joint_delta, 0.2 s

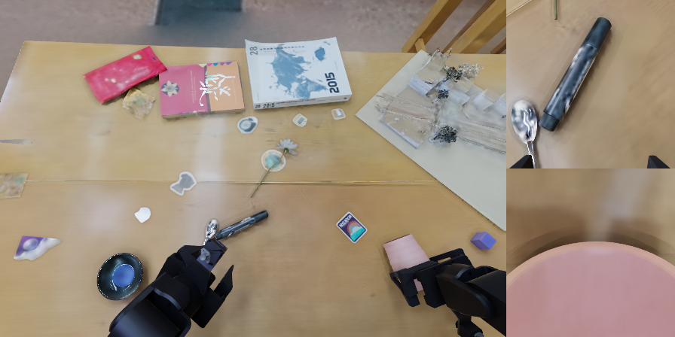R joints -61 56 117 -119 87 51 -23, 277 -264 37, 20 5 -98, -27 96 -1, 98. L joints -7 -24 -10 123 30 -17 -71, 310 152 133, 49 -41 -77, -64 -77 0, 53. Camera 303 104 617, 35 -4 -94, -4 -100 3

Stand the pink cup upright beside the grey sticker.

R503493491509497497505499 L500500500500500500500501
